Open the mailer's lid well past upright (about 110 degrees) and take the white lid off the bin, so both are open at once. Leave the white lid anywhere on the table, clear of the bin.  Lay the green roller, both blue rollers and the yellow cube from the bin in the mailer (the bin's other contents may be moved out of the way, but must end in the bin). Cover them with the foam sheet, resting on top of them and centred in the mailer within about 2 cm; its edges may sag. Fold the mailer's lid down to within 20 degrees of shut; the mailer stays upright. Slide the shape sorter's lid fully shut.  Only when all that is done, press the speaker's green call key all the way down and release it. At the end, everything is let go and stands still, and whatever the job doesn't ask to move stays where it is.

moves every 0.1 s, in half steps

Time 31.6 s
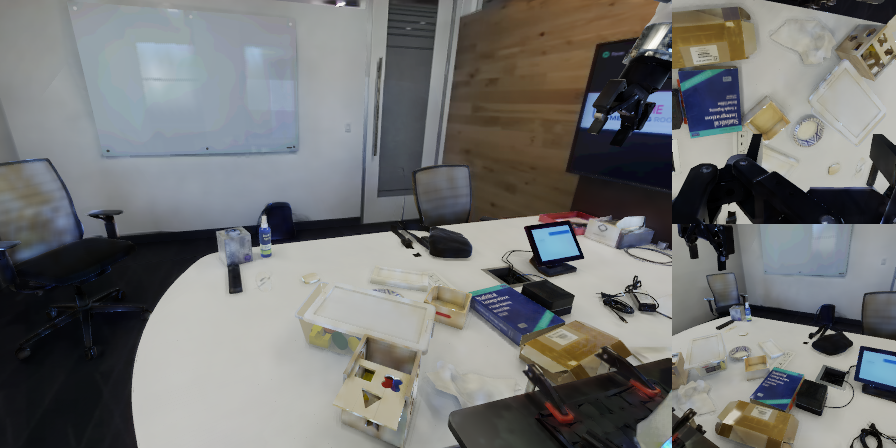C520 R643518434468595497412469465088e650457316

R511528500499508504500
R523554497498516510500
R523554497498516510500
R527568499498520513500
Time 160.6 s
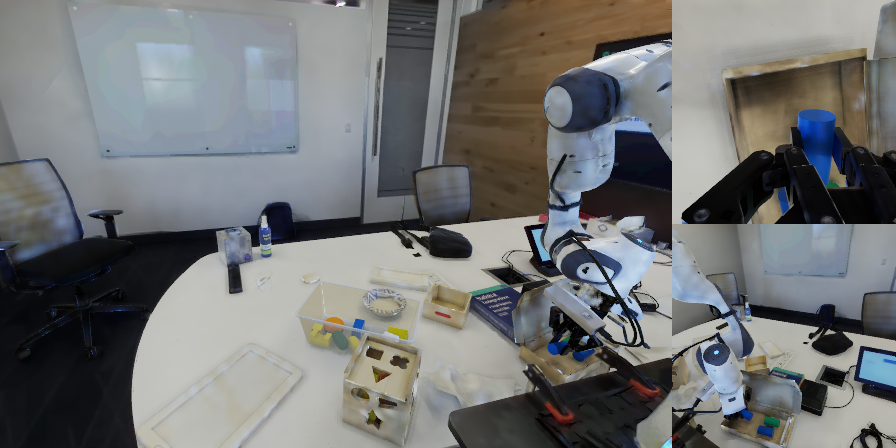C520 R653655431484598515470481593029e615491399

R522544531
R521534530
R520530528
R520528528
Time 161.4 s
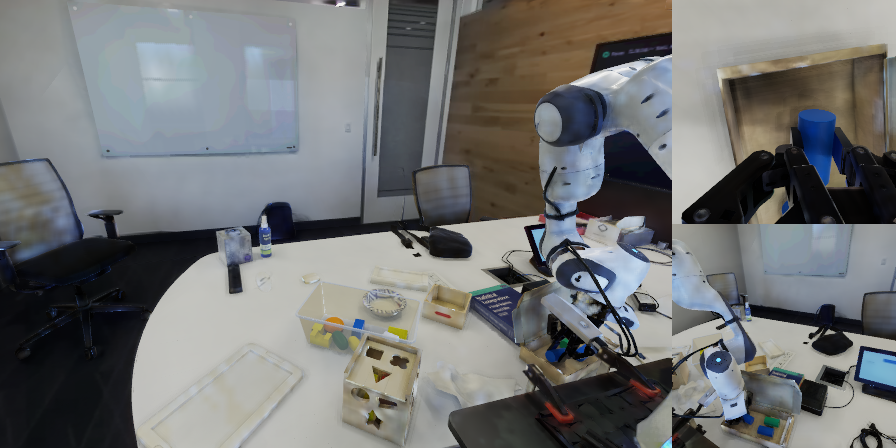C520 R653661431485598515469481593029e614497402

R518520527
R520516528
R518514527
R518512527
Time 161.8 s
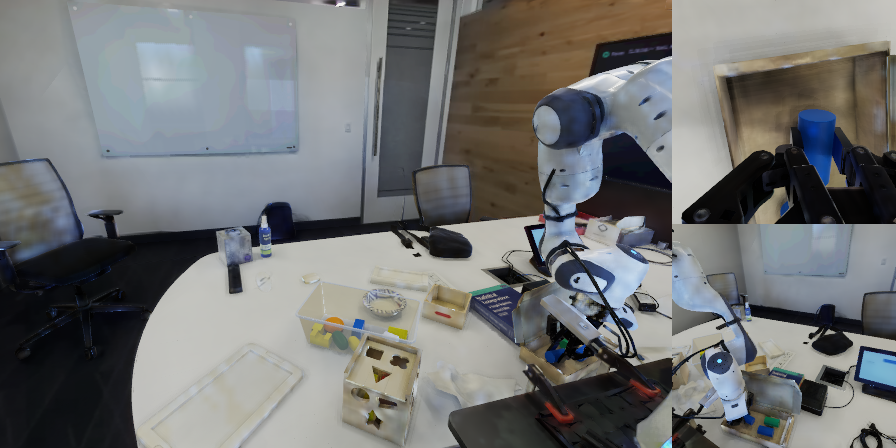C520 R653662432485598516469480593029e614498403

R517512523
R514510514
R507506507
hold
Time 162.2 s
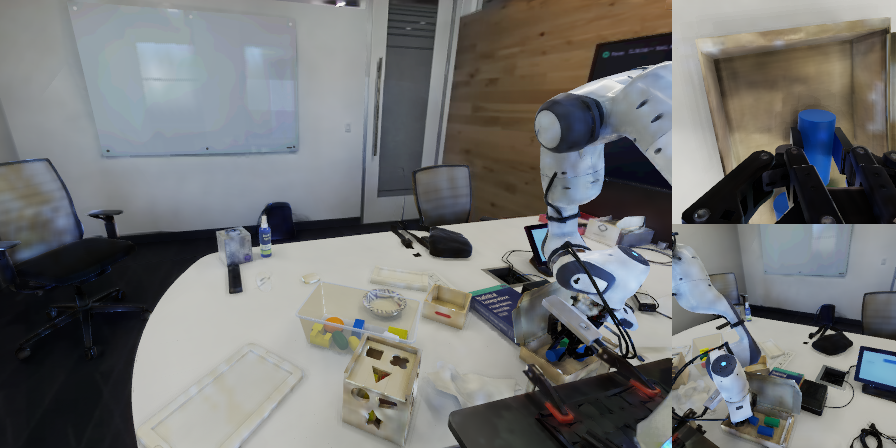C520 R656663435485597517469479593029e616500404

R496500499
R494498497
R494498497
R494498497
R494498497
R494498497
R494498497
R494498497
R496498499499500501514
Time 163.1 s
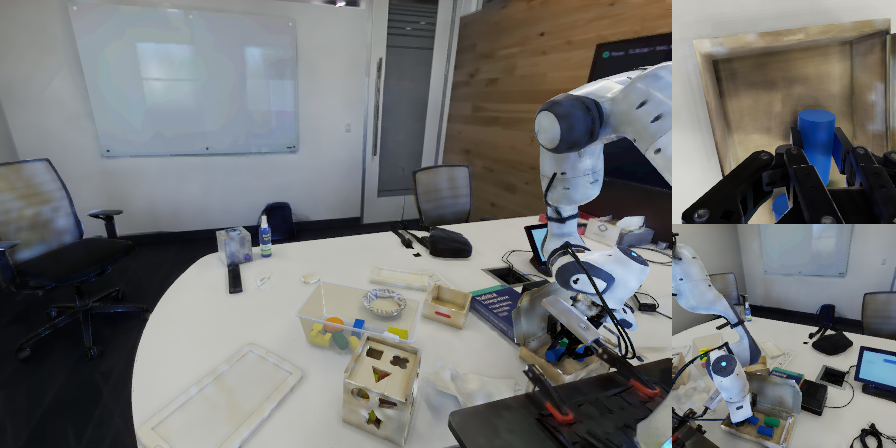C520 R656663435485597517468479593030e616500404

R497498497500500500511
R500498497500502500511
R503496497500502500506
R506496497
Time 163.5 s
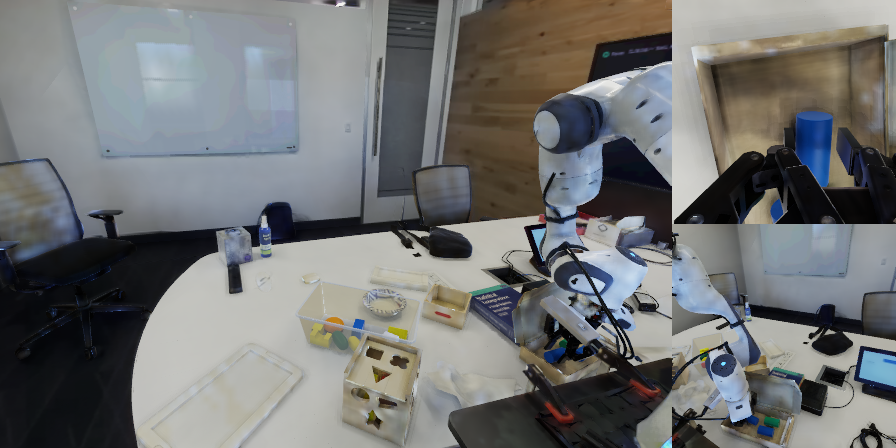C520 R655664435485597517468479592041e616500404

R506496497
R506496497
R506496500
R506496500
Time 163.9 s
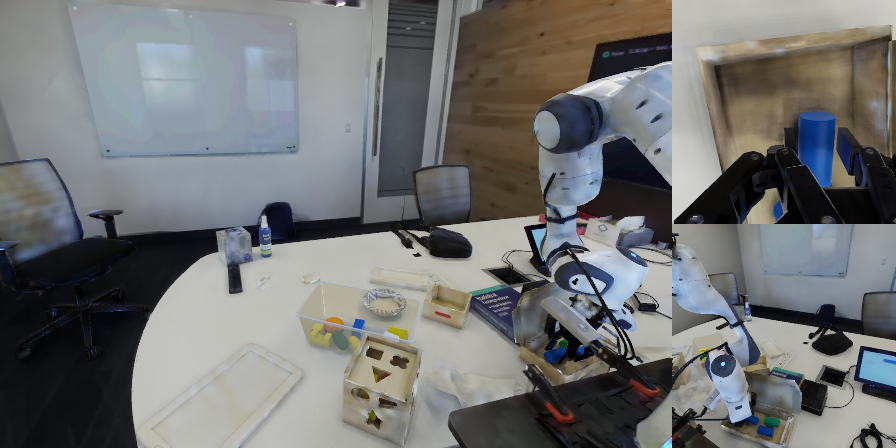C520 R655664434485597517468479593041e616500404

R504496501
R503496503
R500472500
R497448497
